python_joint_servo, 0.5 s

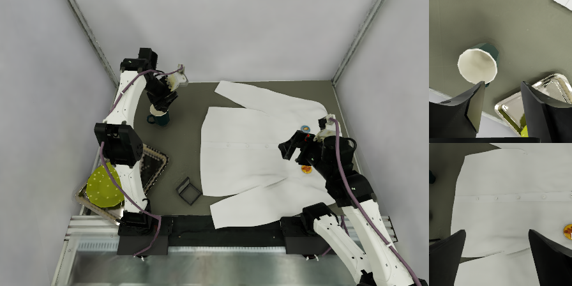R joints 17 31 43 -38 1 26, 216 -228 245, 86 25 -44, 7 -92 -39, 87. L joints -6 118 123 -77 15 57, 442 249 206, 28 -29 -92, -89 -45 -13, 50. Camera -176 13 949, 50 3 -86, 1 -100 -3
right.servo_j([0.290, 0.539, 0.745, -0.660, 0.013, 0.449])
right.gripper.move(0.087)
left.servo_j([-0.105, 2.063, 2.154, -1.342, 0.266, 0.986])
left.gripper.move(0.050)

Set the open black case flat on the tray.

left.servo_j([-0.247, 1.795, 1.789, -1.378, 0.203, 1.228])
left.gripper.move(0.066)
